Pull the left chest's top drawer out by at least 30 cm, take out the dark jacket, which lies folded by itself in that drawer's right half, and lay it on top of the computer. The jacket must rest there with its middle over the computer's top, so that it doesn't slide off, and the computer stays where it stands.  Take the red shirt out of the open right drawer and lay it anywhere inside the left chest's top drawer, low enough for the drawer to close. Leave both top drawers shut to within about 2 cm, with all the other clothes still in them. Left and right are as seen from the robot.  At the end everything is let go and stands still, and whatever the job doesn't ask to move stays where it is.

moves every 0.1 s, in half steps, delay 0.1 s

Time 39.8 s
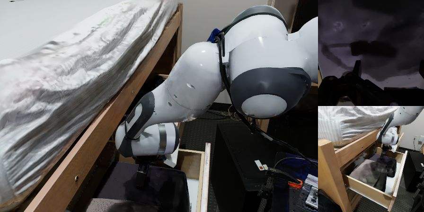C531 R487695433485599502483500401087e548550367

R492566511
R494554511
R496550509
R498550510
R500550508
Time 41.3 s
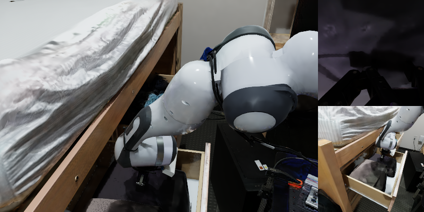C531 R486705434484599502485500401033e547559370

R501514506500500500467
R501512506502498498468
R501510506502498498468
R501510504502498498469
R501508504
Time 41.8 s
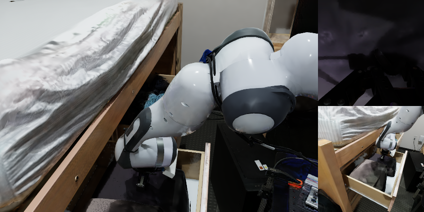C531 R486706434484599502484499401031e546560370

R501508506
R501506504
R501506504
R501506504
R501504504
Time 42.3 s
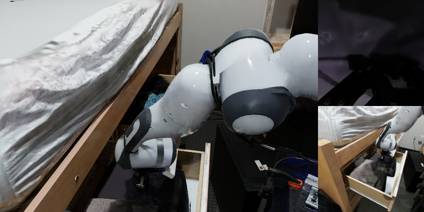C531 R486706434484599502485499401031e546560370

R501504504
R501504504
R501504504
R501504504
R501504504
R501504504
R508496500
R514490493
R519480488
R526472483
R526450481500502498490
R526430481500506498490
R524402482498506498490
R520378484498506500490
